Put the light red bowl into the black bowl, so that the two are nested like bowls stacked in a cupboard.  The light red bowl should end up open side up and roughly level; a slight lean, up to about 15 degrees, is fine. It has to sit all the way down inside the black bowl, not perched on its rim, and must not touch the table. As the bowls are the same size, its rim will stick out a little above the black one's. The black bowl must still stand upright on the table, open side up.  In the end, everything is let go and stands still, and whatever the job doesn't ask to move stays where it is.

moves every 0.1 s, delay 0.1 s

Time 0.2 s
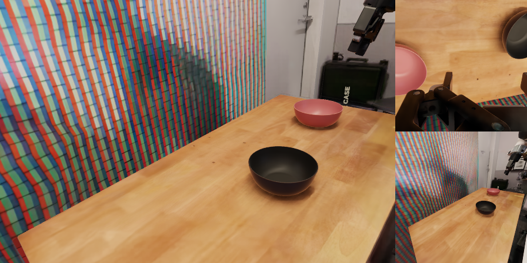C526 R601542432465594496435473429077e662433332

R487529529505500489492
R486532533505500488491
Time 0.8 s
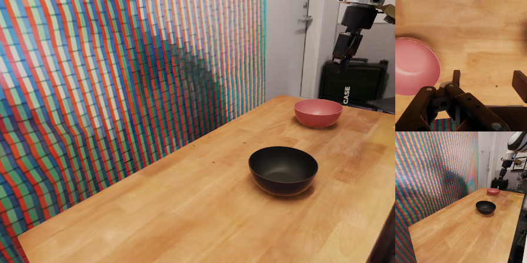C526 R596555442479598502433487427060e649435343

R486538538506501486492
R486539538506501486492
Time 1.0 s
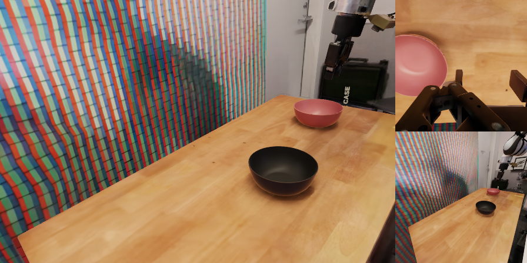C526 R594560446486599504432493427057e643437348

R487538537506501487493
R487539536506501487500
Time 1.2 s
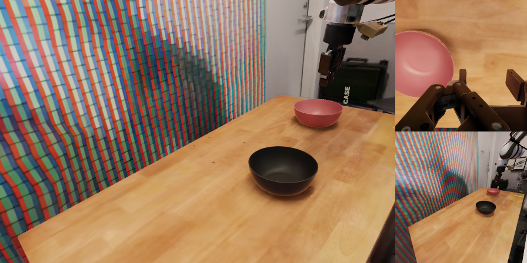C526 R593566451492599506432499427049e637440353

R489539534506501488500
R491536532506501489500
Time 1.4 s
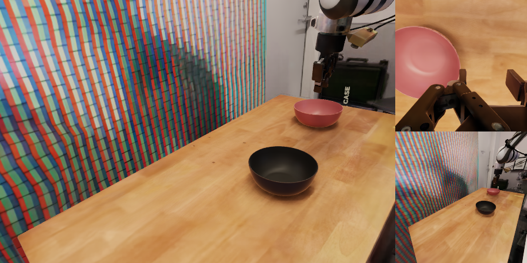C526 R591571454498600508432504427049e632443357

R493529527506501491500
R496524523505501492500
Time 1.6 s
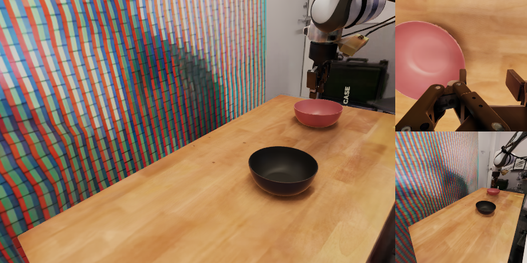C526 R590577458502600509433509427049e627447361

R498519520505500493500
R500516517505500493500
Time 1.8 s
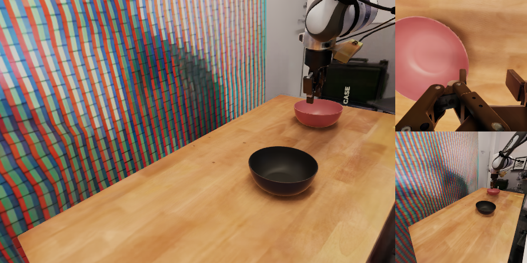C526 R589581460506599511433512427049e624450363

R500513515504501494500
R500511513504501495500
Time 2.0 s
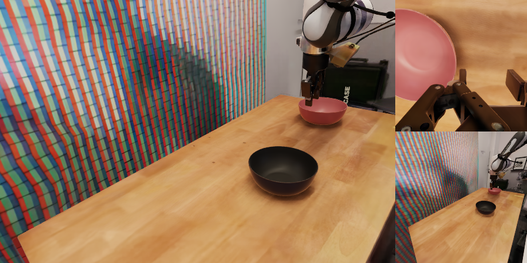C526 R589583461509599512434514427049e621452364

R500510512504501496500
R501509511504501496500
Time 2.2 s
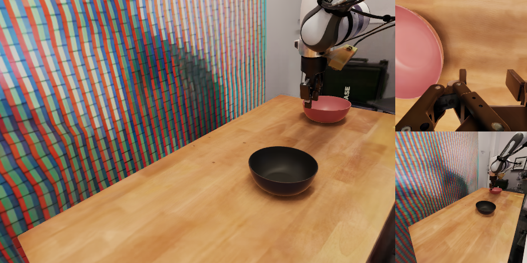C526 R589585462510599512434516427049e620453365

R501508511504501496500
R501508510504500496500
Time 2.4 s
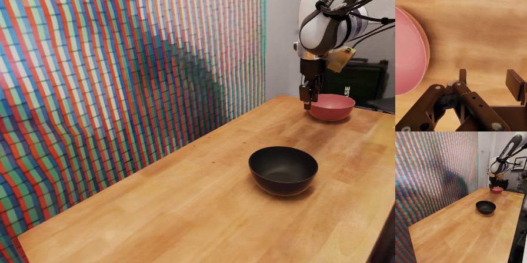C526 R589586463511599513434517427049e619454365

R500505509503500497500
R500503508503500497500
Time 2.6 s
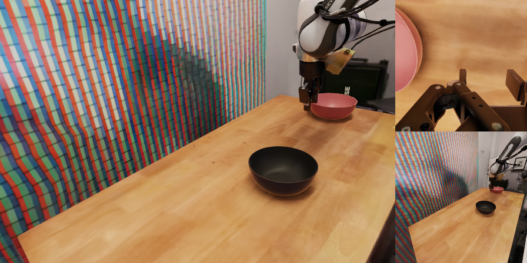C526 R589588463513598514434519427049e618455366

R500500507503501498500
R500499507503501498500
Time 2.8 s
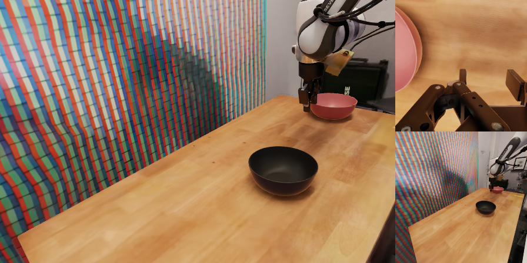C526 R589589464513598514435519427049e617456366

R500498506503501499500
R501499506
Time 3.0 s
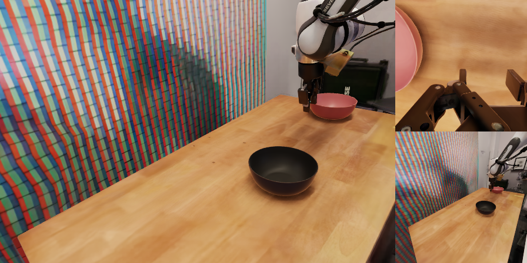C526 R589589464514598514434519427049e617456366

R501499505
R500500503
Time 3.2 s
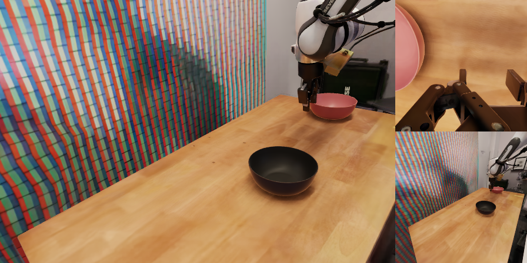C526 R589588465514598515434521428049e617456366

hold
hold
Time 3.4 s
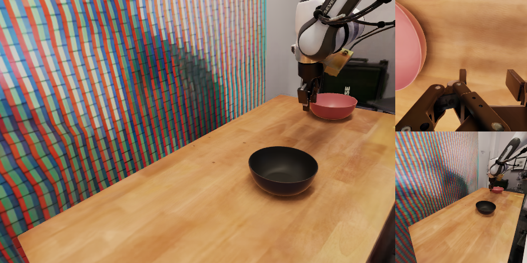C526 R589588465515598516434522428049e616456366

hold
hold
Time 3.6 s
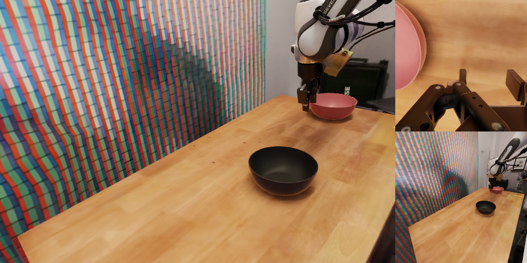C526 R589589465515598516434522428049e616456366

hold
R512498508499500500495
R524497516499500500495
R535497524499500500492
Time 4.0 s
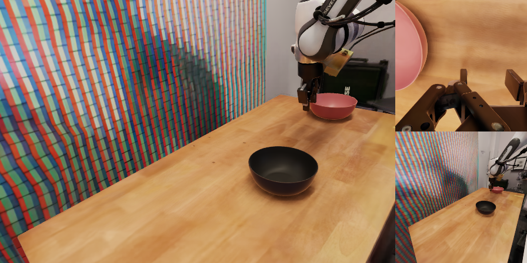C526 R590588466515597517434522429046e616457367

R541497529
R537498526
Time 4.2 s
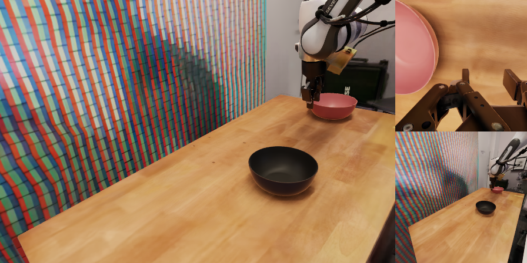C526 R595588470516597517433523430041e618457368

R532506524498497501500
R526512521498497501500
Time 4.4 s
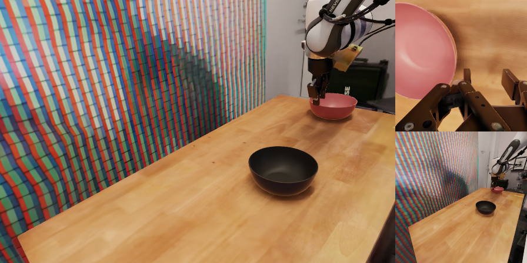C526 R602587474516597517433524430040e619457370

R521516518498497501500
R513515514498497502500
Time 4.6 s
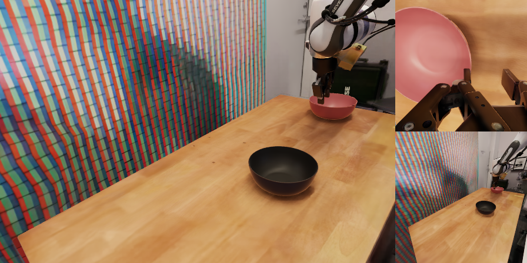C526 R607588477517597517433524430040e620458372

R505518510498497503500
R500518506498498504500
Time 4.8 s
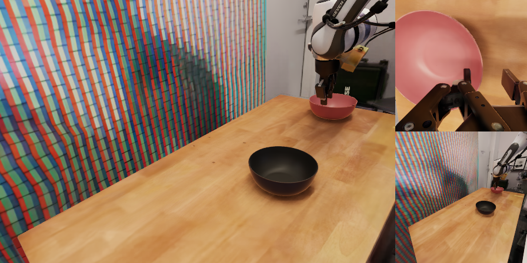C526 R610590479519597517434525429040e620460374

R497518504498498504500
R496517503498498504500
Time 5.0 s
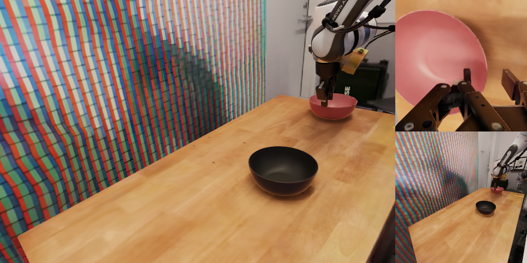C526 R611592480519597517434525429040e620461375

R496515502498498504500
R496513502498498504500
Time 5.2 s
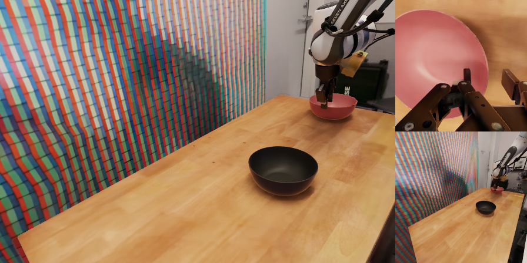C526 R611594480519597517434525429040e620463377

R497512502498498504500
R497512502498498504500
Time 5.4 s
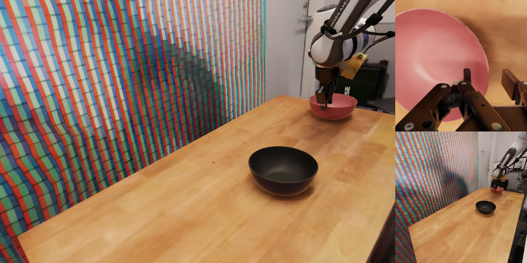C526 R612596481519597517434525429040e619464377

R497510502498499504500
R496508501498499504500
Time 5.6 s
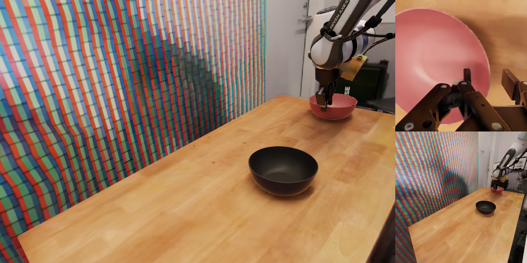C526 R612597481519597517434526429040e619465378

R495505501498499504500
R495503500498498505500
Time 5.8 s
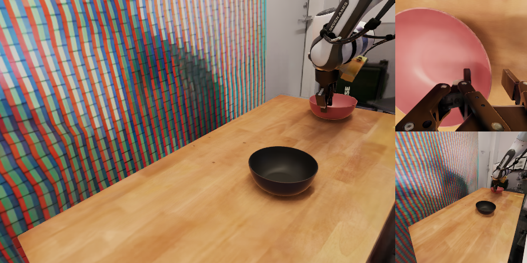C526 R612598481519597517434526429040e619465378

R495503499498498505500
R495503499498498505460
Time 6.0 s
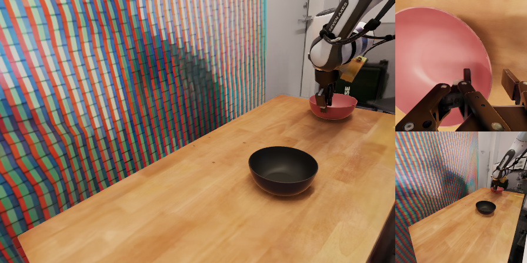C526 R612598481519597517434525429040e619465379

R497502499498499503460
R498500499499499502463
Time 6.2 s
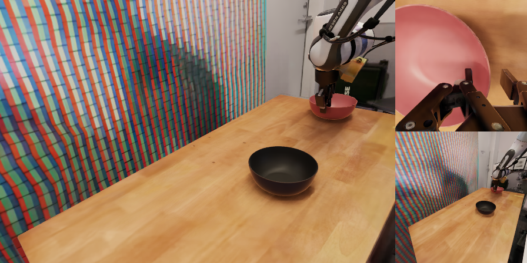C526 R611599481516597516434523429032e620465379

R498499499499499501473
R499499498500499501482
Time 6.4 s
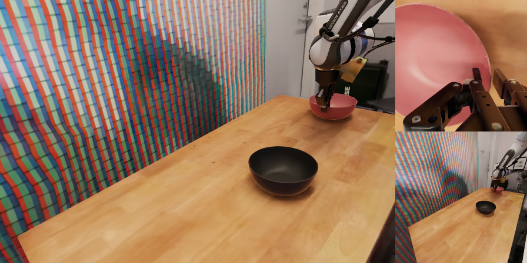C526 R611599482515598516434522428013e620465379

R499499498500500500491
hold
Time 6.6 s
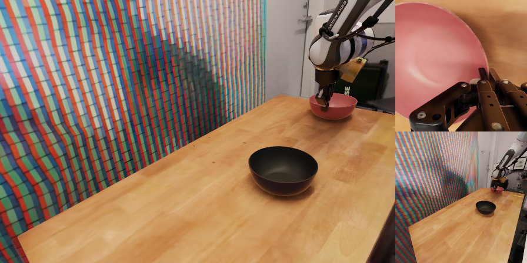C526 R611599482515598516434522428004e620466380

hold
hold
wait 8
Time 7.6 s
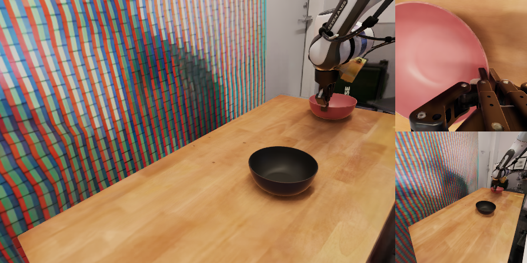C526 R611599481515598516435522428003e620466380

R502499499
R502499499
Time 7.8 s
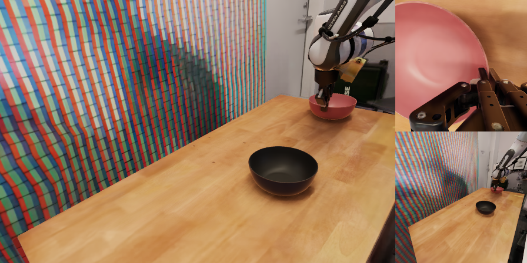C526 R610599481515598516435522428003e620465379

R502499500
hold
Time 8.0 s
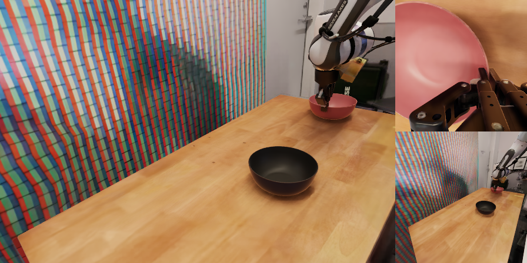C526 R611599481515598516435522428003e620465379

hold
hold
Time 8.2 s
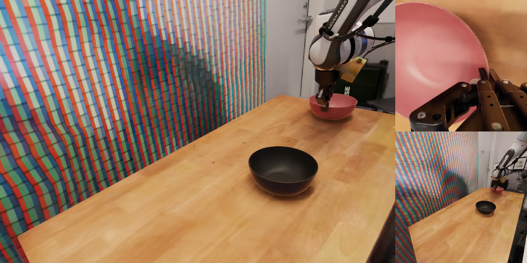C526 R611599481515598516434522428003e620465379

hold
hold
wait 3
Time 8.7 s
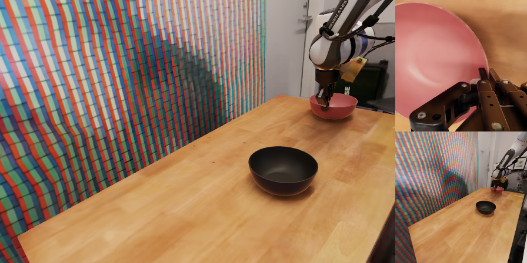C526 R611599481515598516434522428003e620465379

R495484493
R489468486
R478457470
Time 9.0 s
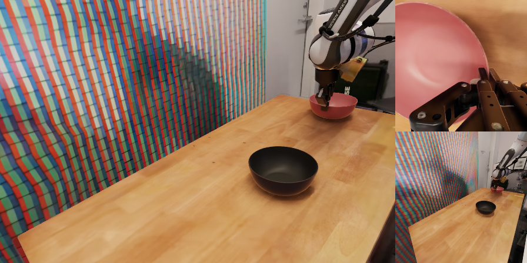C526 R610598481515597517434522428003e620464378

R469453455
R468461448
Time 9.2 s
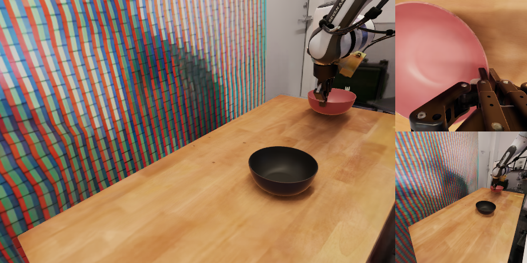C526 R606592479514597518434523429003e620461374

R470470447
R476477451
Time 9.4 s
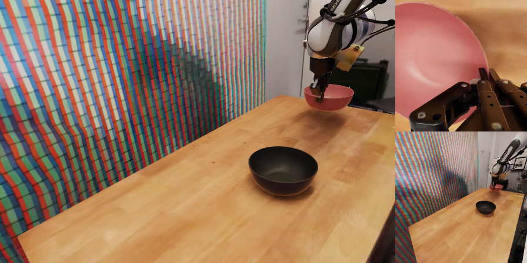C526 R600586472514597518434523428003e620456368

R487485465
R488487468
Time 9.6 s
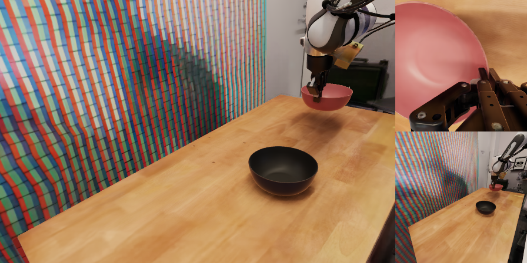C526 R595583465513598517434522428003e620452364

R486488468
R481487464
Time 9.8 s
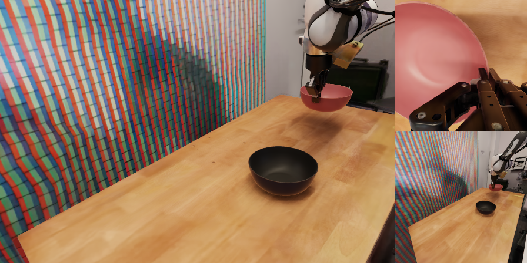C526 R592582461513598517434522428003e621450361

R485488470
R483488469
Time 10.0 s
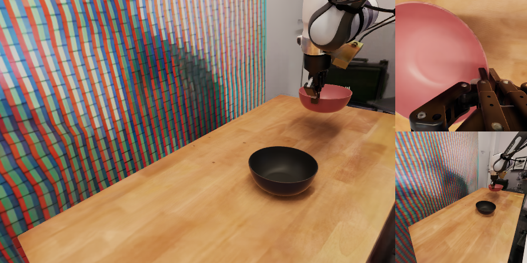C526 R589581456513598517434522428003e621449358

R483487468
R480487465
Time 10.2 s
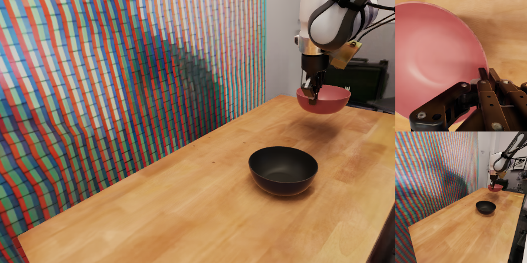C526 R585580451513598517434521428003e621447356

R484489472
R483489471
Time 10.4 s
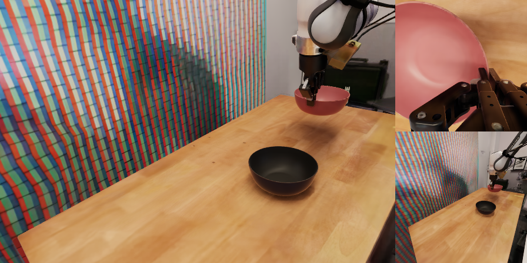C526 R582579446513598517434521428003e622446353

R483489471
R480489467
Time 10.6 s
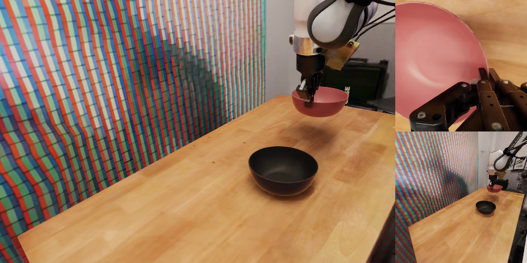C526 R578578442513598516434521428003e622445351

R484490474
R482491472
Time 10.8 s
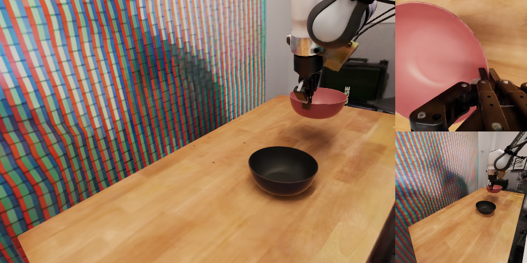C526 R575577437513598516434521428003e622444349

R481491471
R478491467
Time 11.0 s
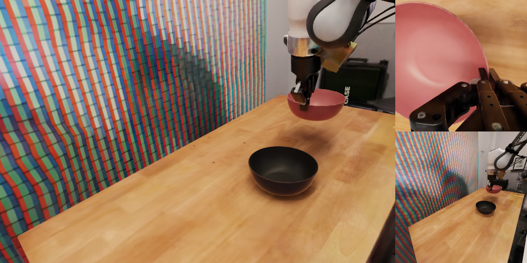C526 R572577434513598516434521428003e623444348

R483492474
R481492472
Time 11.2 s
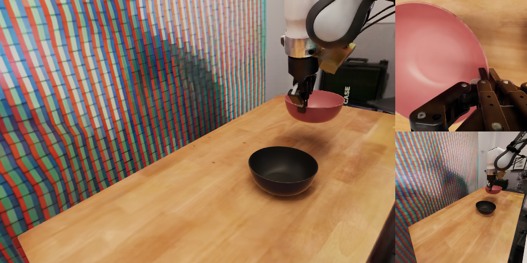C526 R568576428513598516434521428003e623443346

R480492471
R476492467
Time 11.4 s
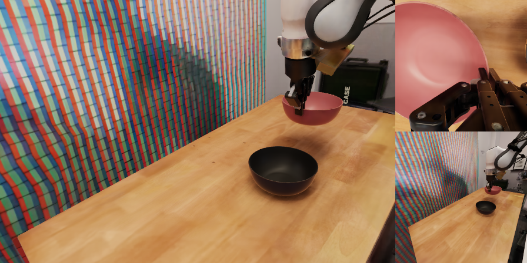C526 R565576424513598516434521428003e623443344

R481493473
R480494472
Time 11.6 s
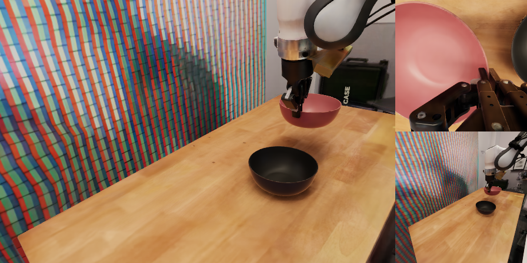C526 R561575418513598516434521428003e623442343

R479494472
R476494468
